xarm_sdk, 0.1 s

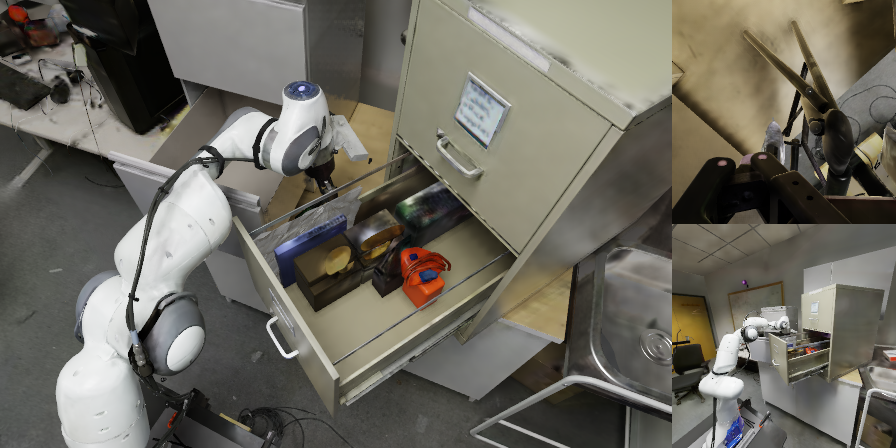R 718 -29 223, 9 -9 -99, -66 -75 0, 69. Camera 114 -339 1104, 50 23 -83, 44 -90 1
arm.set_servo_cartesian([718.0, -29.4, 222.6, 179.8, -7.3, -41.0])
arm.set_gripper_position(674)

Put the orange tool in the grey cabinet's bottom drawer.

arm.set_servo_cartesian([703.7, -18.5, 262.4, 180.6, -6.4, -45.8])
arm.set_gripper_position(678)
